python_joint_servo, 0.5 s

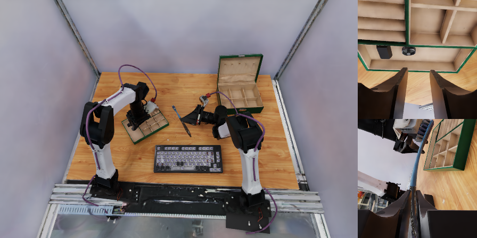R joints 22 131 59 77 -60 75, 360 17 97, 13 99 4, 32 -1 -95, 8. L joints -11 112 83 -66 -2 34, 314 272 55, -8 5 -100, -71 -71 2, 30. Camera -146 -47 954, 50 9 -86, 13 -99 -3
right.servo_j([0.380, 2.286, 1.028, 1.336, -1.053, 1.303])
right.gripper.move(0.008)
left.servo_j([-0.199, 1.947, 1.445, -1.143, -0.033, 0.597])
left.gripper.move(0.030)

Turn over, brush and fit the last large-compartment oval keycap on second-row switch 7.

right.gripper.move(0.000)
left.servo_j([-0.172, 1.971, 1.453, -1.122, -0.036, 0.611])
